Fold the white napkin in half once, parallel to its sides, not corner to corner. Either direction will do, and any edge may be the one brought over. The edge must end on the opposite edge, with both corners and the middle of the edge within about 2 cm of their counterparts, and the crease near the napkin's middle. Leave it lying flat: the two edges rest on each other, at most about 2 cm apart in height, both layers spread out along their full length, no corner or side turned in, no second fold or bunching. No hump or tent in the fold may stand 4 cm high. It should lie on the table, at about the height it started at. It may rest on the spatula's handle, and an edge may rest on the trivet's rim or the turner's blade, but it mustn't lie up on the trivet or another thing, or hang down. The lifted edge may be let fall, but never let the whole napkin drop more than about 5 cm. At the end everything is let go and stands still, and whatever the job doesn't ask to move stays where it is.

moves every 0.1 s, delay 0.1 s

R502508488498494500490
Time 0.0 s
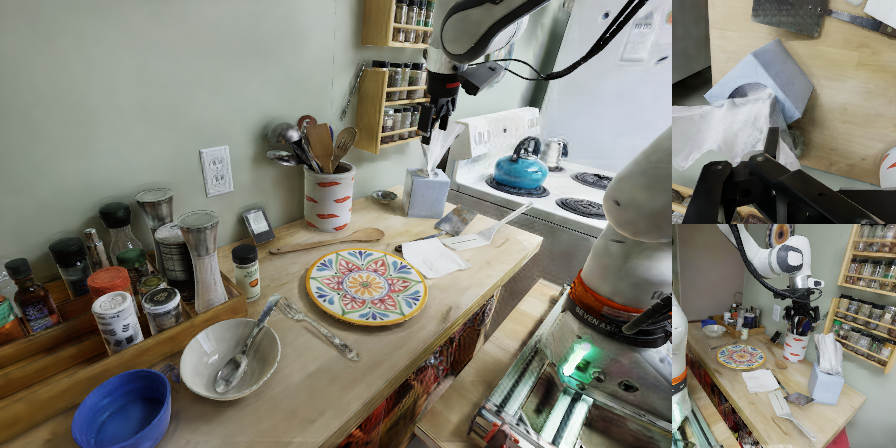C528 R567550465509596526438526426089e625456351

R504517475497488499490
R505521468496485499491
R506524461496482500491
R507524458496480501491
R507522460496480502492
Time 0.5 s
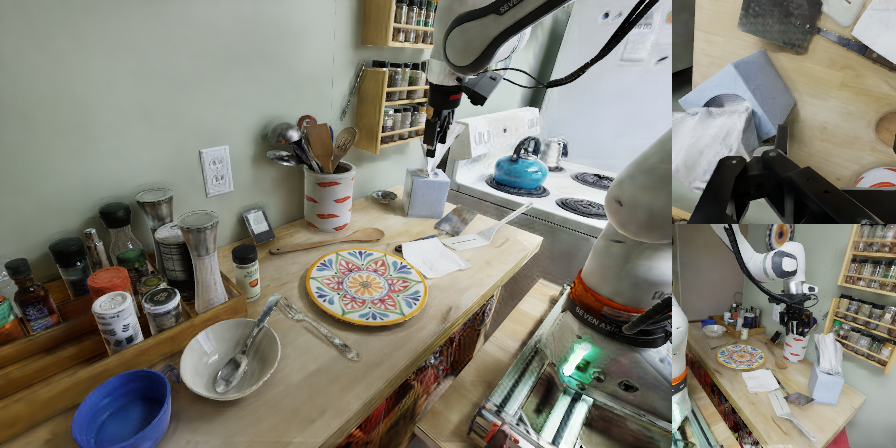C528 R568557457509597522449524417073e627456349

R507524459496480503490
R506525459496479503490
R505524461496481503492
R505526460495480503491
R504527460495480503491
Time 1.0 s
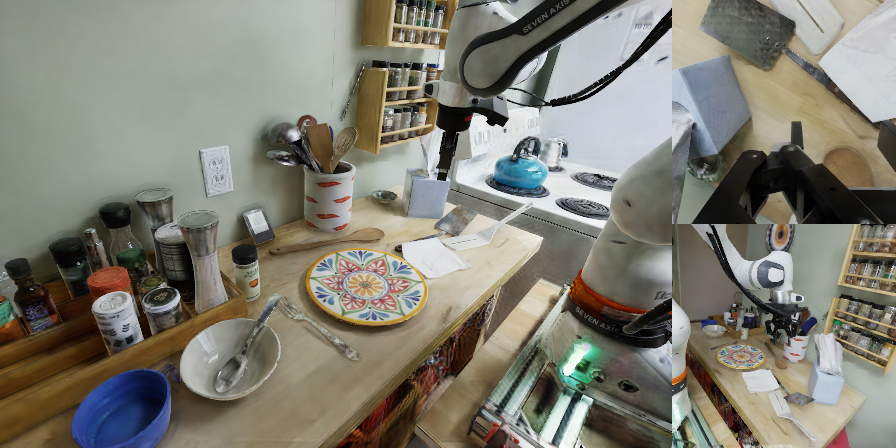C528 R571567444506598518471519406059e634458345

R504526463495481503491
R503528464495480503487
R503529464495480503490
R503528467496481503492
R503530467496481503500
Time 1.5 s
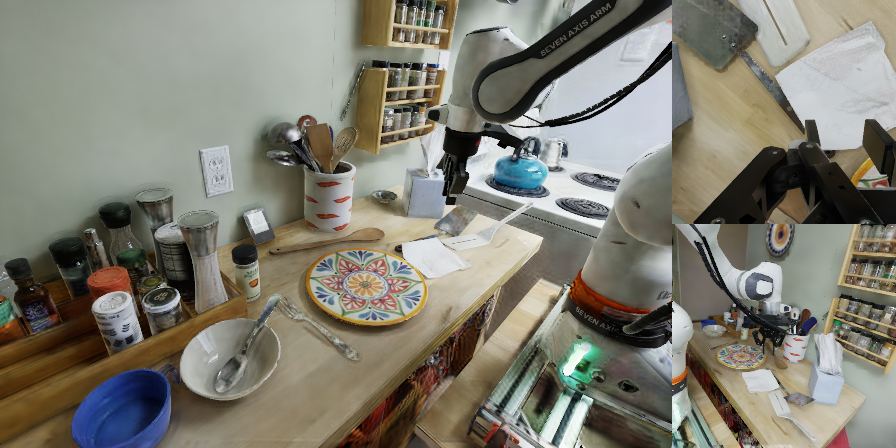C528 R573580431504599511496512401039e639459343

R503531468496480503500
R503530471496481503500
R503532472496480503500
R503533475496480502500
R502533477497481501500
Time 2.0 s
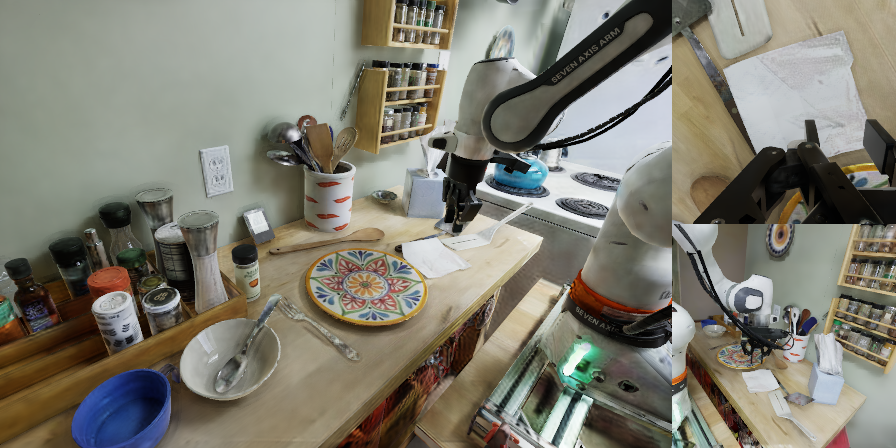C528 R575591420501600506516506401039e641459345

R501524485498486501500
R501522489498488501500
R501519492498489501500
R501518493498490501500
R500516493499491501500e517504532
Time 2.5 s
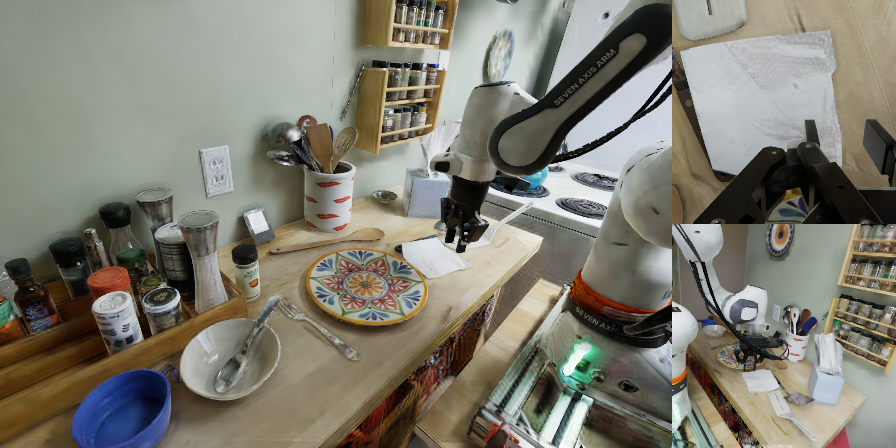C528 R576600414501600502532502405039e640458352

R498513493499494502500e514504527
R497511494499496502500
R497509494499497502500
R498509495500497501500
R498509496500497501500
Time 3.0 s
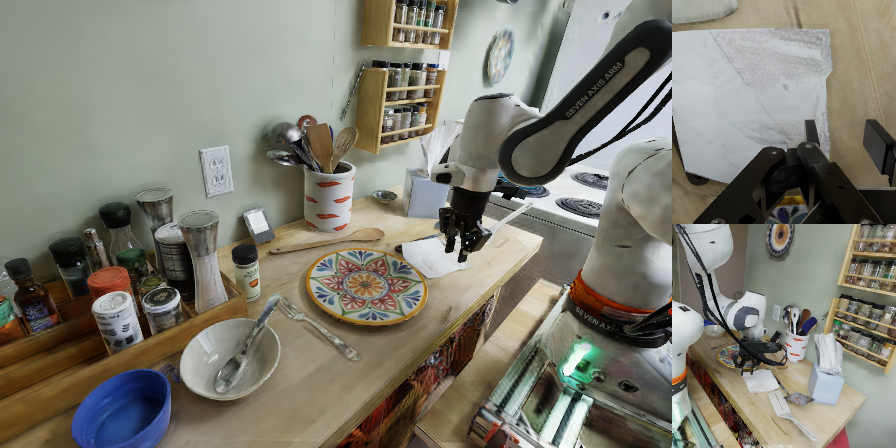C528 R576605412501600500541500409039e643459361

R497507496
R497505498
R498502499
R498501500
R497500501
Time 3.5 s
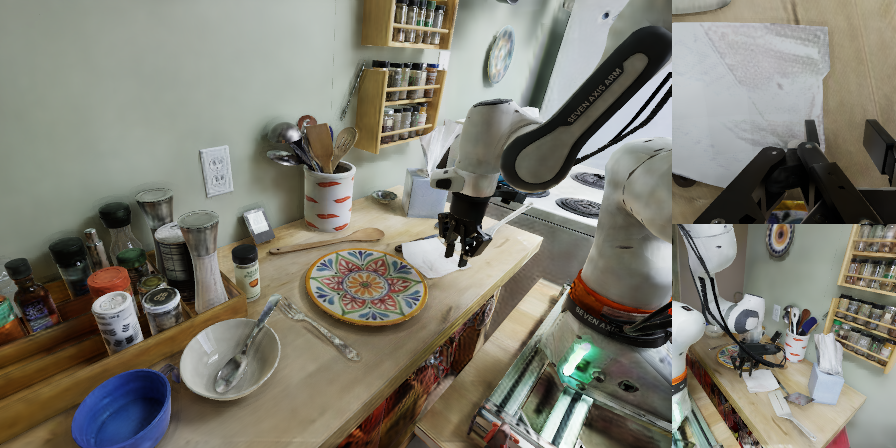C528 R577607411501600500544499410039e643459364

R497500500
R498500500
hold
hold
hold
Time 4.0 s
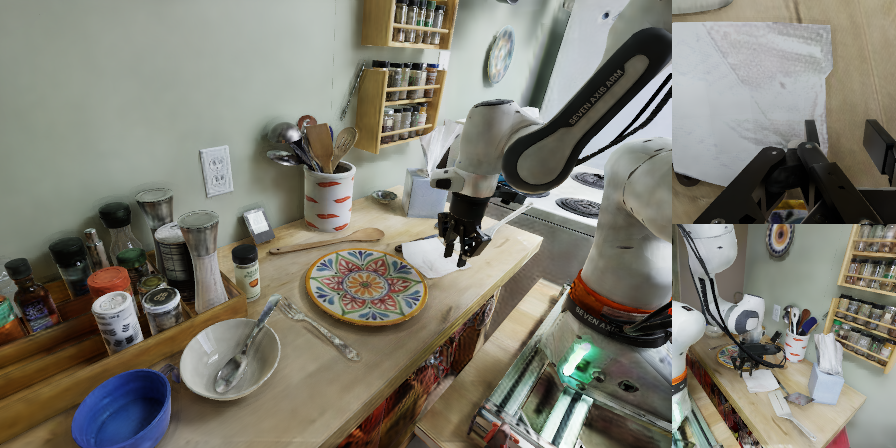C528 R576607411500600500543500410039e643459365

hold
R500502501
R500504503
R501505503
R502508504
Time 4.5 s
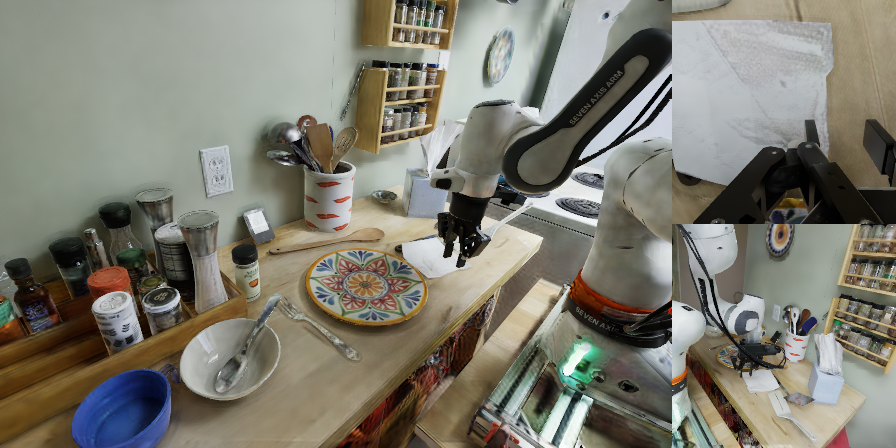C528 R576607411499600500542500409039e643459365

R502509505
R503509505500498499500
R503510505
R503511506
R503510506500497498500
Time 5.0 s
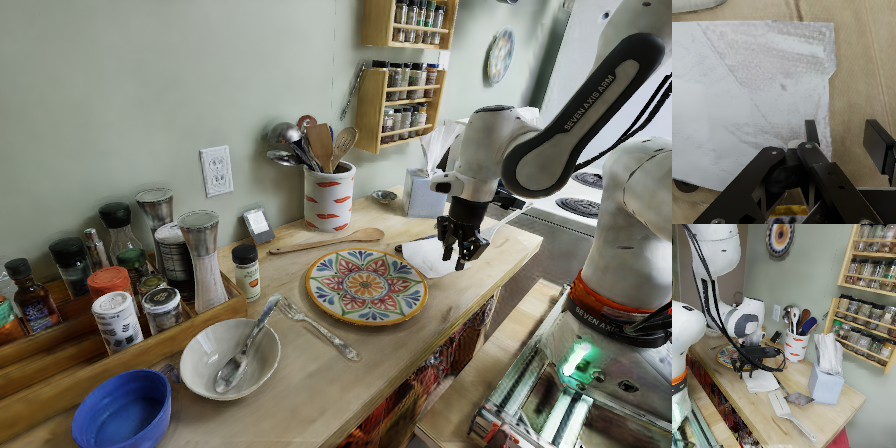C528 R576610412498600500541501409039e638459368

R503510506500497498500e482498513
R503510507500497498500e481499513
R502508508
R502508509
R502508509
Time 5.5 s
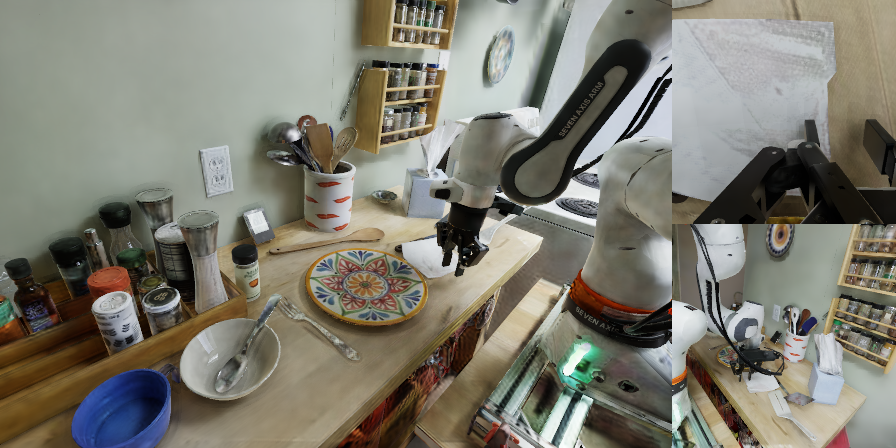C528 R576613411499600499542500409039e634458371

R502508509
R502507509
R502506509
R502505509
R502504509
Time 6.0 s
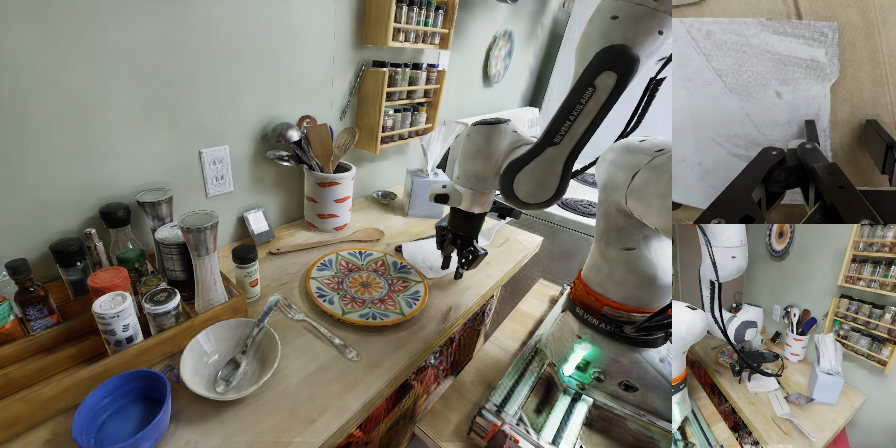C528 R576616411499600500543500410039e629458373

R502504509
R501504509
R501505508
R502505508
R503506507e486501507
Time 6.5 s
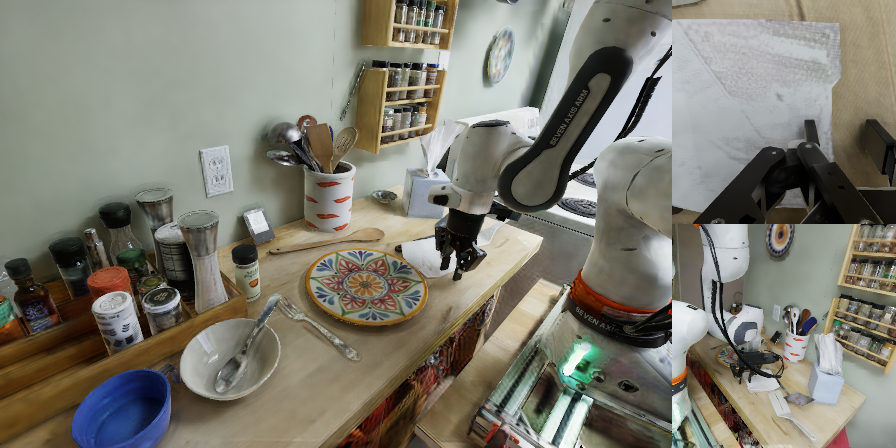C528 R575616411499600500542500409040e627458374

R500500500500500500500
hold
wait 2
R501499501
R501498501
R501498501500500500495
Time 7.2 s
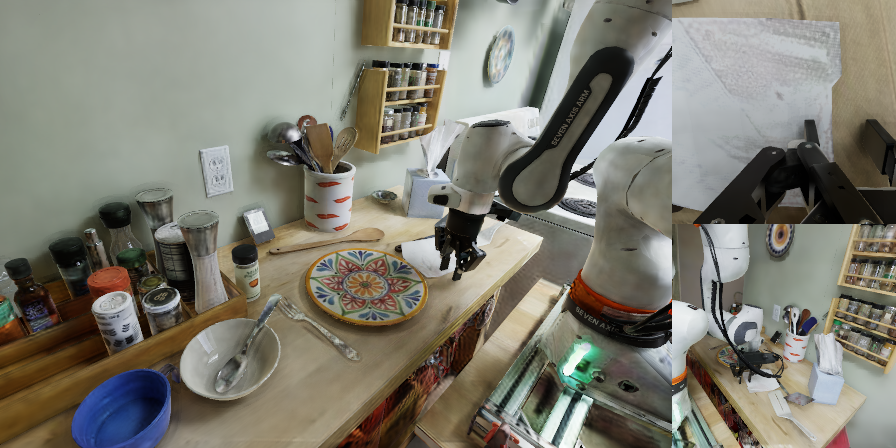C528 R575616411498600500542501409040e627458374

R501497501500500500495
R501498501500500500462
R501498501500500500466
R501498501500500500468
R500500500
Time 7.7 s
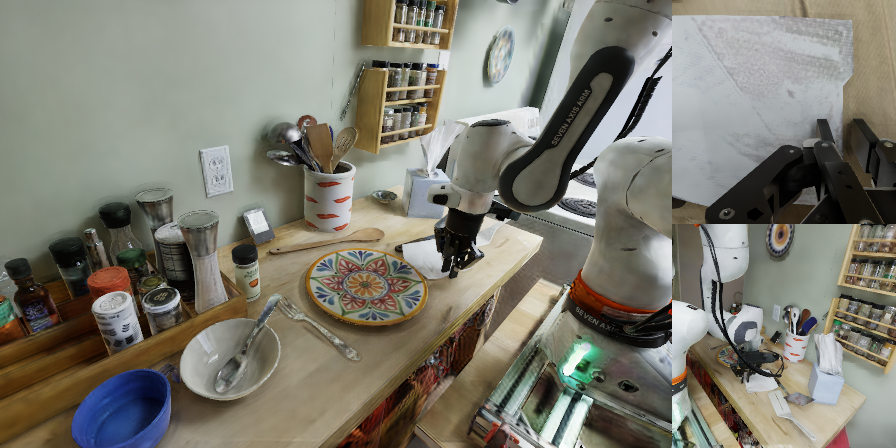C528 R575616411498600500543501410017e627458374

R500500500500500500510
R500500500500500500511
R500500500500500500511
hold
R500499500500500500514
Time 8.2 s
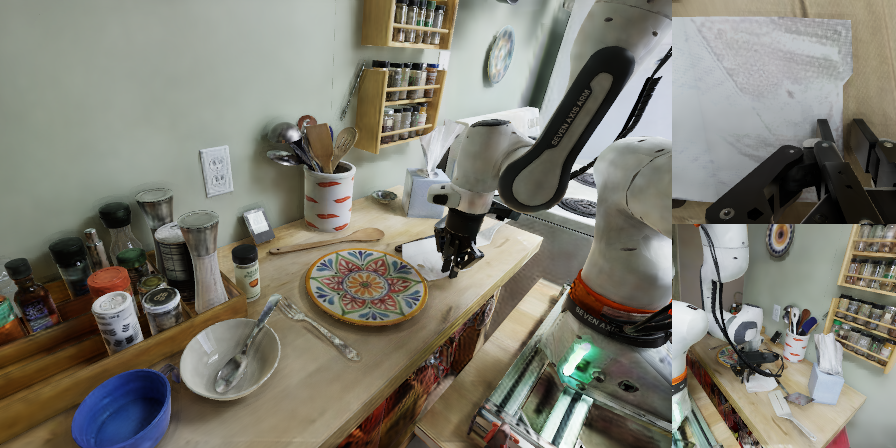C528 R575616411498600500543501410021e627458374

R500498500500500500514
R500498500500500500511
R500498500
R500498500500500500465
R500498500500500500466
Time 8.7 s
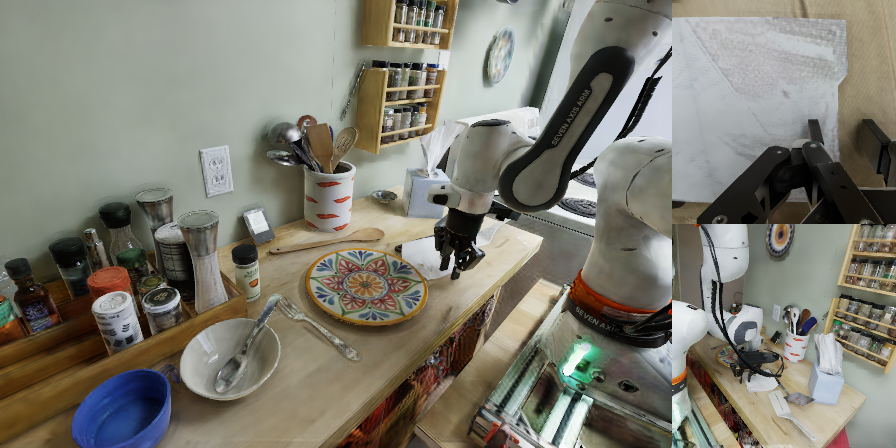C528 R575616411498600500543501410033e627458374

R500498500500500500468
R501498500500500500478
R502499500500500500489
R502499500500500499490
R501500499500500499490
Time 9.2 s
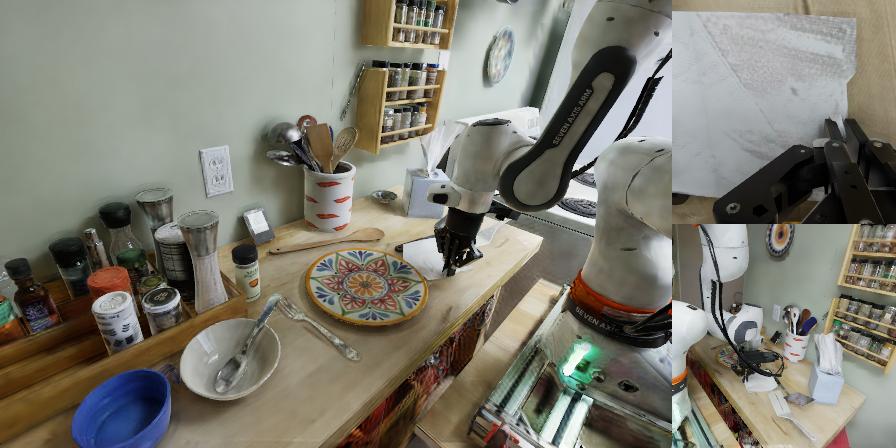C528 R575616411497600501543502410010e628458374

R501500499499500499490
hold
hold
hold
hold
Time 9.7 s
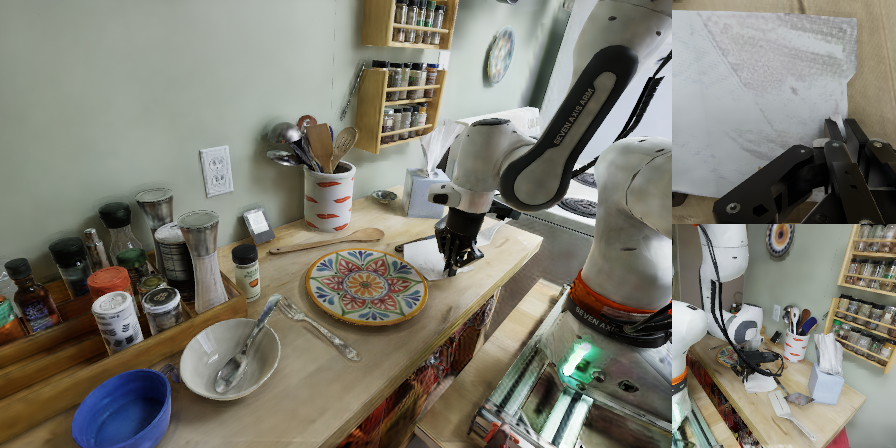C528 R575615411498600500543501410010e629458373

hold
hold
hold
hold
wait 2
R500500502
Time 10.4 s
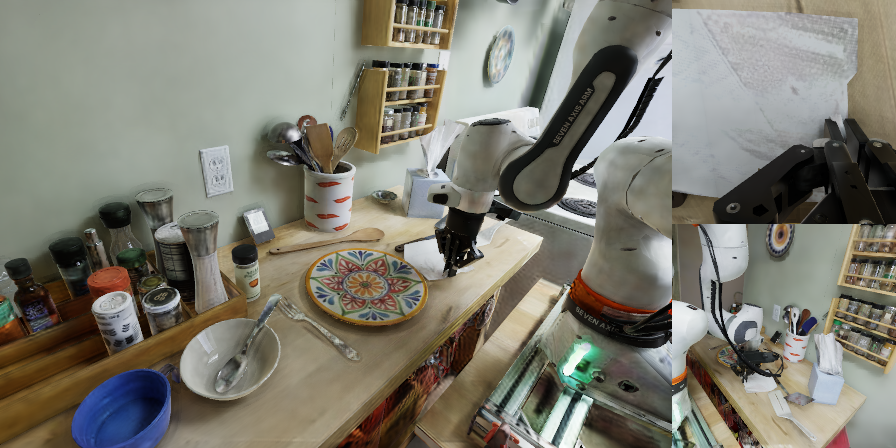C528 R575616411498600500542501409010e629458373

R500500502
hold
hold
hold
R501491499500500499491
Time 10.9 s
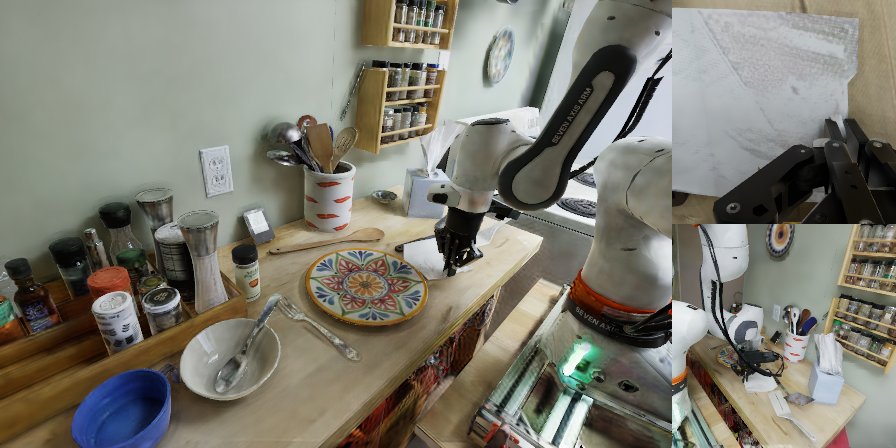C528 R575615411498600500543501410010e631458373

R501481498499500497491
R500471496496501496491
R498464496493503497491
R497466496488505496491
R496471497484504495491
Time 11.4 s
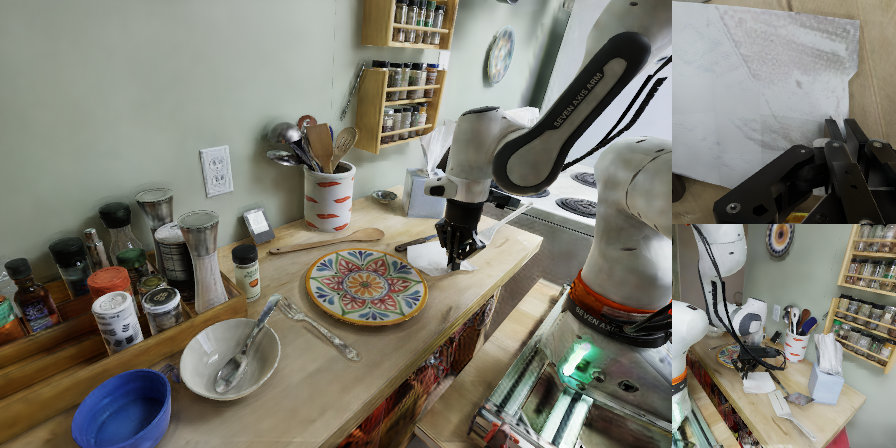C528 R576608410506600492541490409010e639459372

R494479500481502494491
R494487505480501492491
R496494509486501493491
R498498514488500491491
R500501517489500490491
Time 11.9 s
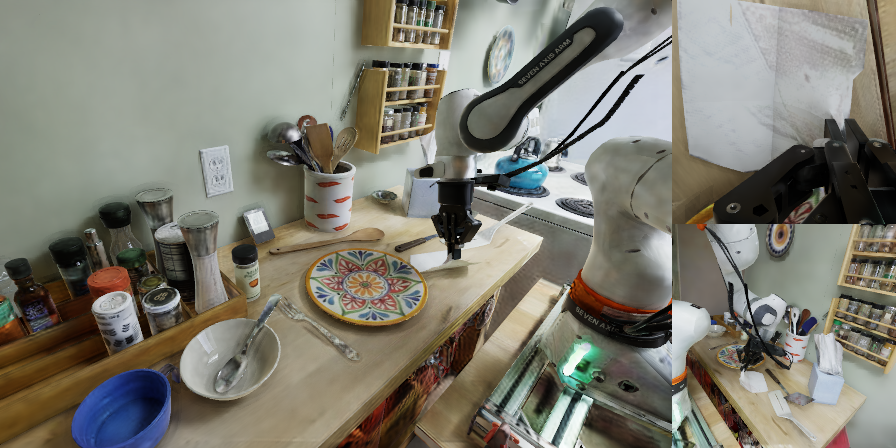C528 R574602407509594468539467414010e641461377

R501501518489500489491
R503502520495499491491
R504502520500499492491e457495500
R505503517503499494491
R505502513503500495491
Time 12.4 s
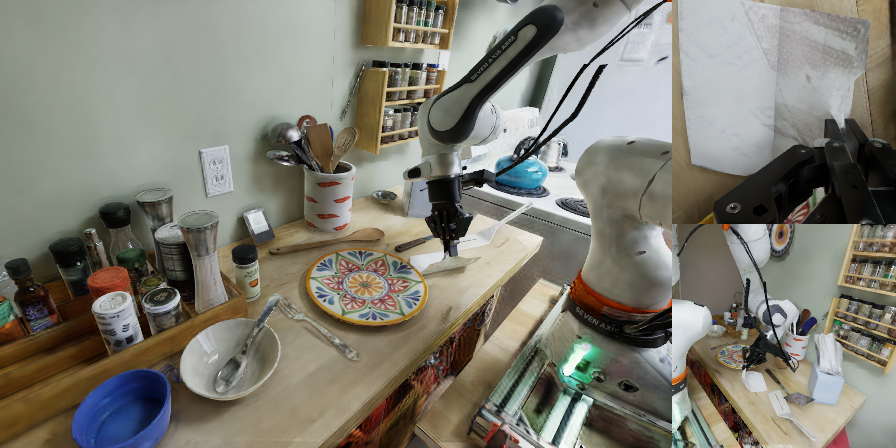C528 R573601409516588455537452420010e626459381

R504502511503501497491
R503501511503501497491
R502501509503501498491
R502501506502501498491
R501501504
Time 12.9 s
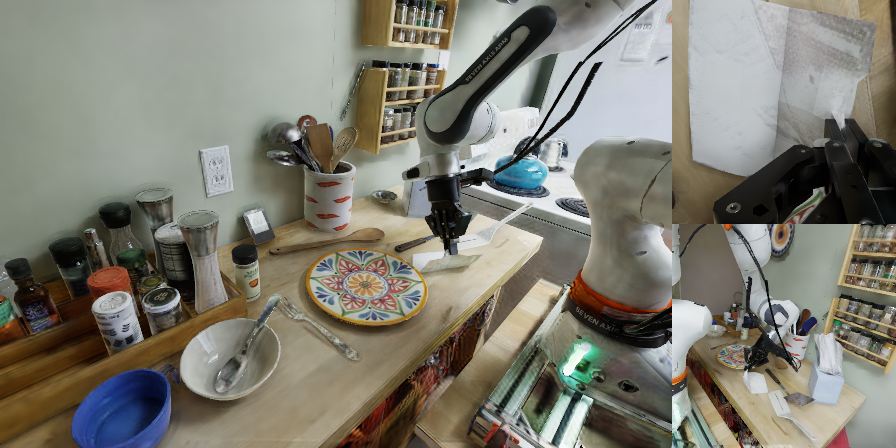C528 R574602411518588456536453420010e623459381

hold
hold
hold
hold
hold
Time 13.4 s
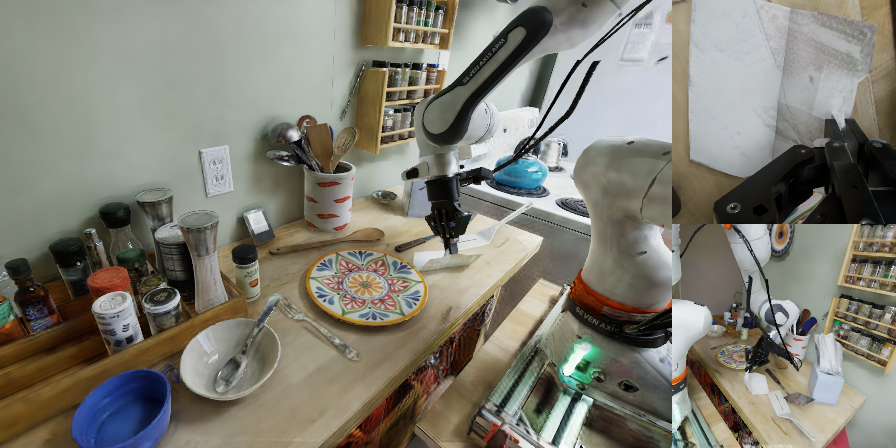C528 R574602412519588457535453419009e621459380

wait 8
R499499502495500498491
R497497504494500498491
R500490512493498495491
R502493515493495494491
R502495525494494492491
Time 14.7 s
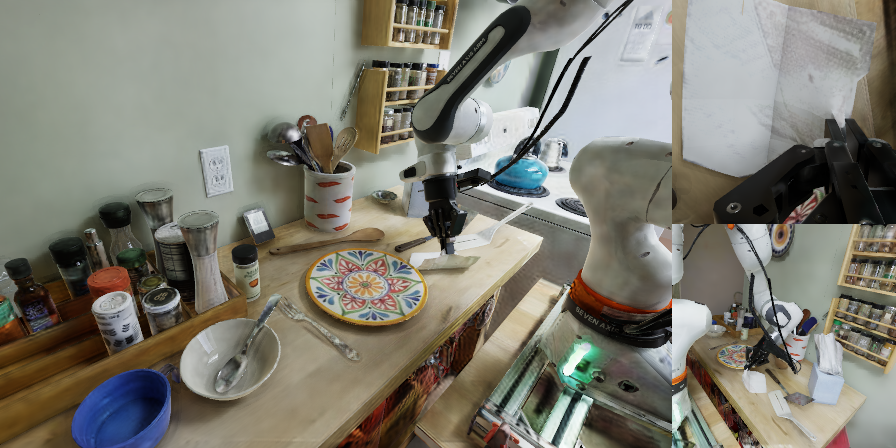C528 R571600411514585449532447422009e611459378

R503502531493493490491
R503509535496494492491
R500513538499495495491
R498515537503496498491
R497514532505497501491
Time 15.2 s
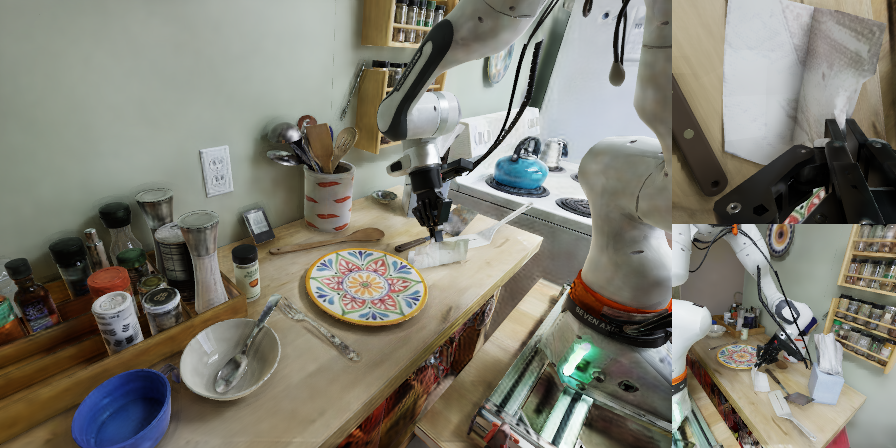C528 R567600424521583449531445423009e581466370

R499511522504497501491
R499513519505497502491
R499514517505497503491
R499515516505497503491e496504507
R501515514504498503491
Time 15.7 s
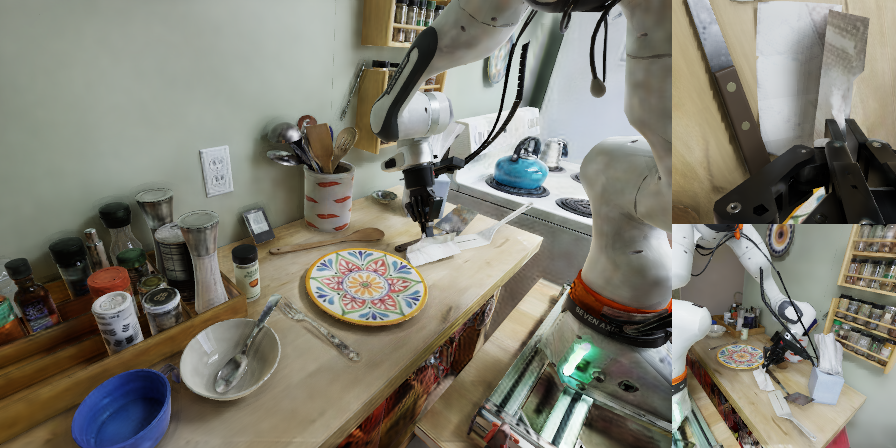C528 R564602430520587455532451419009e577469370

R502514511504498502491
R502513510503498503491
R502514508504498503491
R503514507504497503491
R504515506504497503491
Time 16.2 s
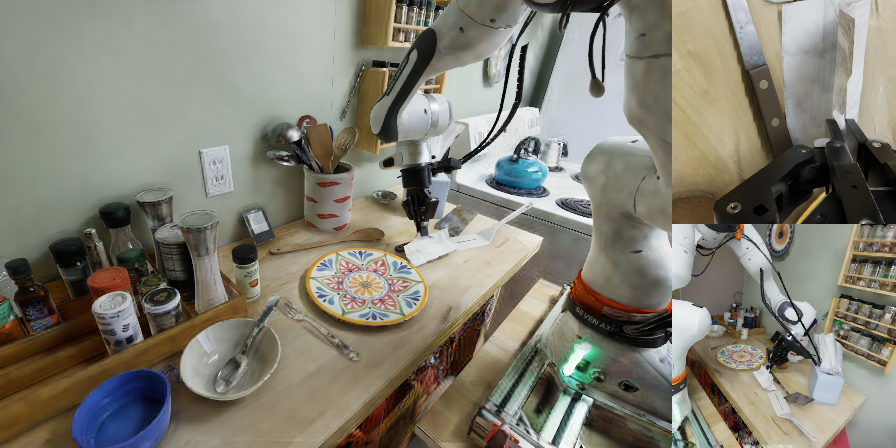C528 R562604436517591461534458416009e576469371

R505514502502497502491
R506513499
R507511498
R507511497
R508511497
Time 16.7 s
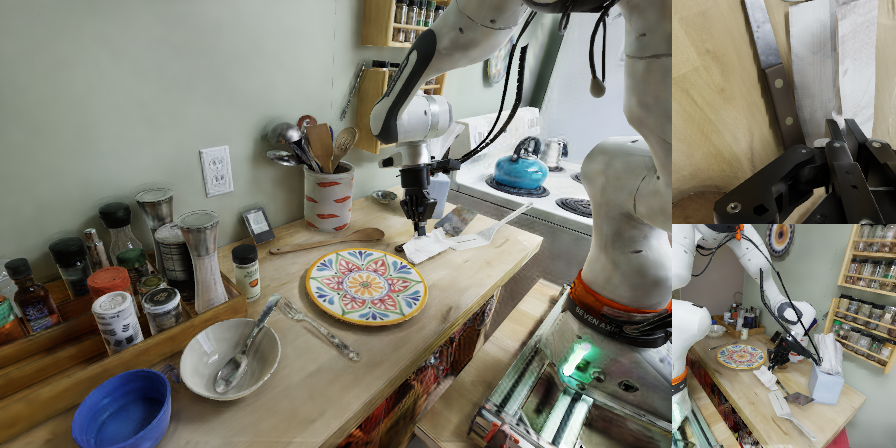C528 R561605437516592463534460415009e576469371

R508511497
R507510498
R505507499
R503503500
hold
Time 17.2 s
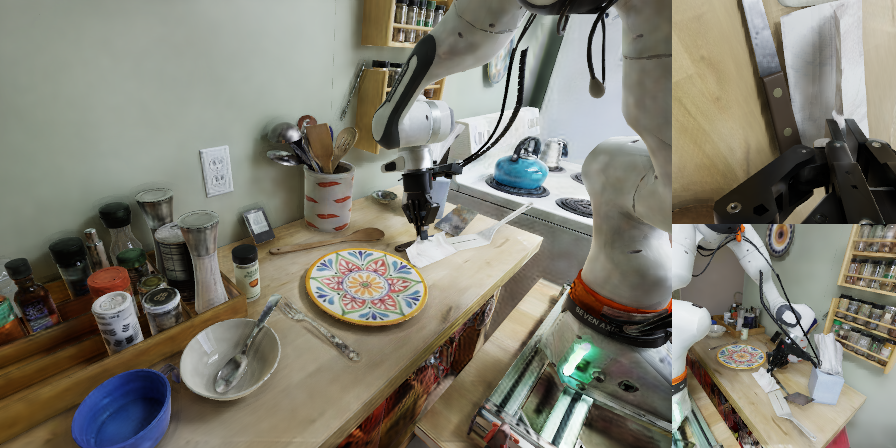C528 R563607436516591463537460416009e576470371

hold
hold
hold
R499499500500500500518
R499499500500500500518
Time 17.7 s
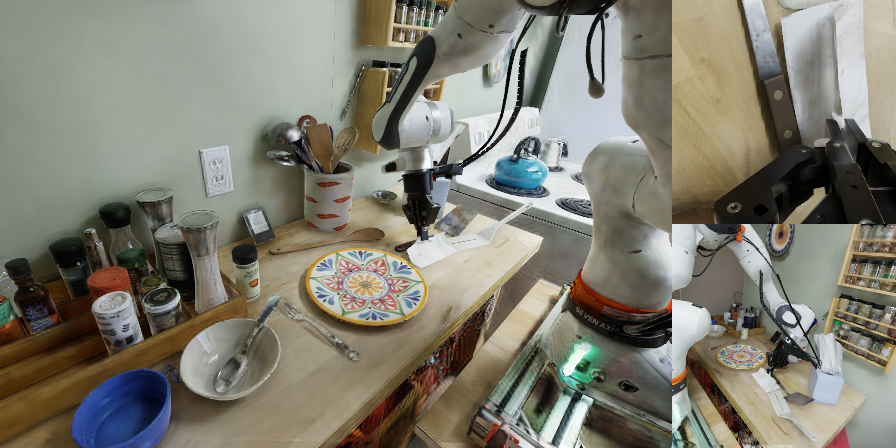C528 R564608436516592463537460416009e576470372

R499499500500500500518
R499499500500500500509
hold
hold
hold
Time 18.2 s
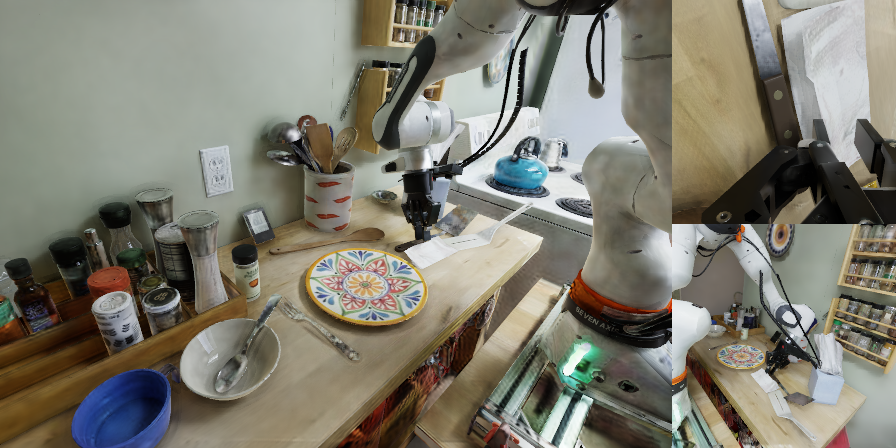C528 R564608436516592463537460416027e576470372

hold
hold
hold
hold
R498484502506500502522
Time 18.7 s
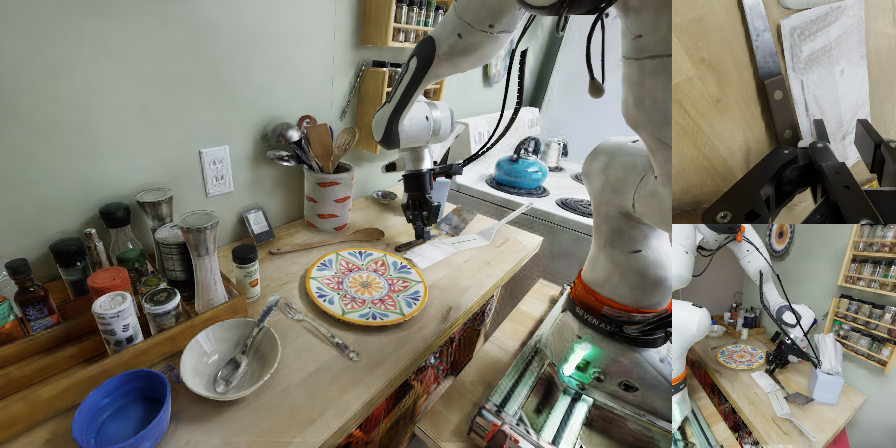C528 R564608436516592463537460416027e577469371

R498470503511500505522
R502461497511501504540
R500463487509502507532
R496478481504503509523e646472546
R498473481508502510513e677488552
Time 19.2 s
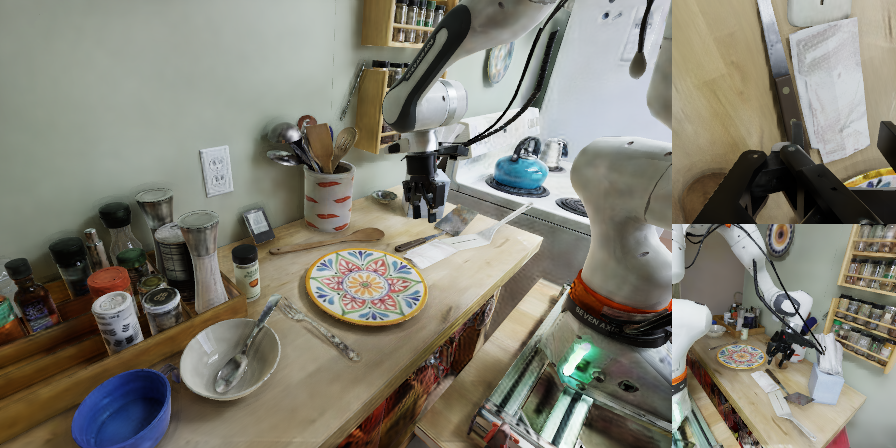C528 R564596440515596477539473412063e589462365

R501463483514502509521e695499545
R502451483520501510517e710510534
R501455487519501508518e700513537
R499458490517501508512e692516542
R497460492515501508500e685518548
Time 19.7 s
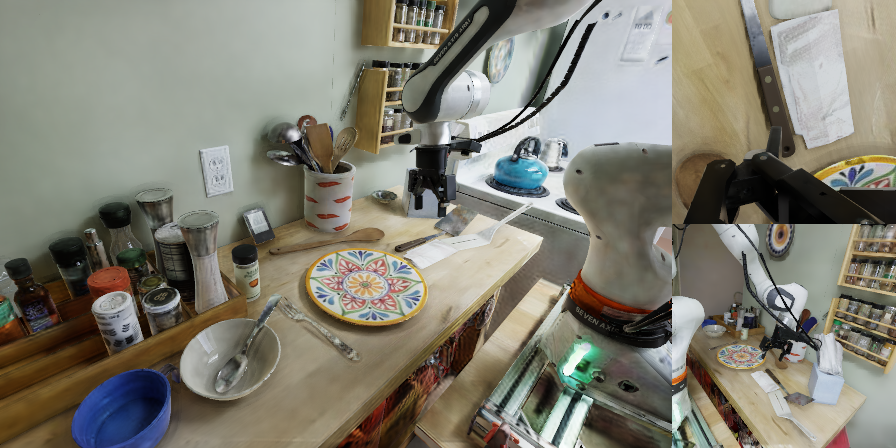C528 R565590436509598483539481410089e604457359

R495465494513501507500e677520556
R495473495510501506500e667522564
R497481498507501504500e654524573
R500488502505501501500e643525581
R501492505505501500500e636525586
